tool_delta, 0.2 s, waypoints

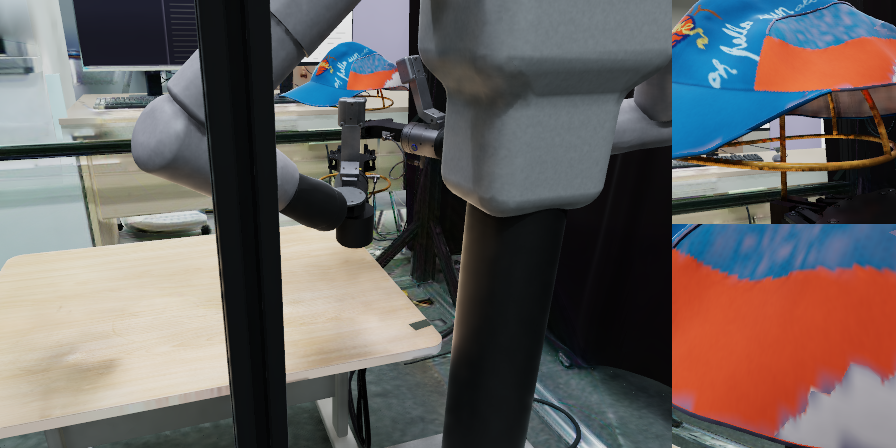R 41 201 1054, -70 1 71, 71 0 70, 4. L 34 241 996, 5 -15 99, 100 0 -5, 43. Camera 513, 0 37 93, 100 -1 0

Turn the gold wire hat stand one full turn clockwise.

R503498500500501500496 L497501498500499500501
